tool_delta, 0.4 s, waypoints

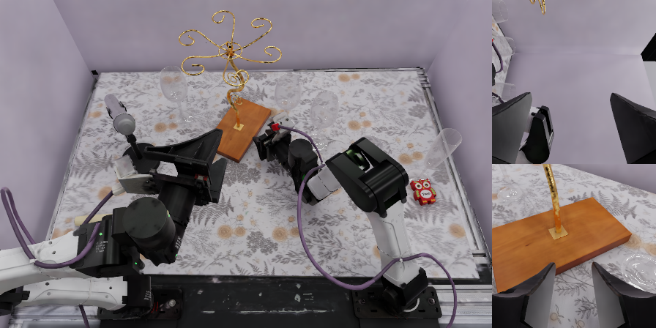R 24 871 624, -54 5 84, 84 -1 54, 41. L -65 519 341, 23 -1 97, -1 -100 0, 90. Camera 934, -2 86 52, 100 3 0

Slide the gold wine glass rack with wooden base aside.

R502485511508502500499 L501502500500500500500
